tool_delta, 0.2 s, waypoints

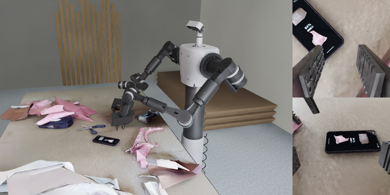R -196 739 1624, -27 58 -77, -94 1 34, 80. L -170 759 1503, -21 88 42, 90 0 44, 35. Camera 874, 0 34 94, 100 0 0

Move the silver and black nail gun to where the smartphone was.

R523491455499501499501 L498500502499500500499
